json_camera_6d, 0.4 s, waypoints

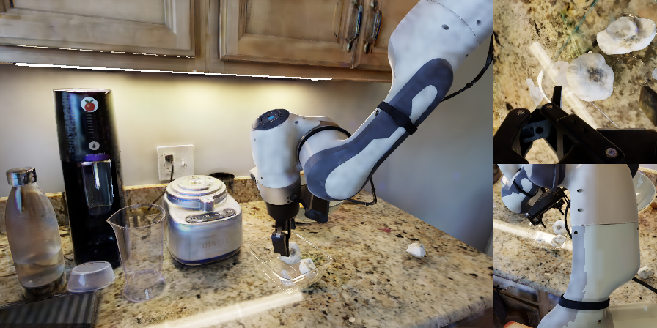R 105 192 681, 19 79 59, -30 62 -73, 77. Camera 465, 5 -95 -30
{"arm": {"position": [0.105, 0.192, 0.681], "rotation": [0.935, 0.034, -0.353, -0.298, 0.617, -0.729], "gripper": 0.077}}

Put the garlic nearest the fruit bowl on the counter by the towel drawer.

{"arm": {"position": [0.109, 0.233, 0.715], "rotation": [0.935, 0.051, -0.352, -0.306, 0.618, -0.724], "gripper": 0.078}}
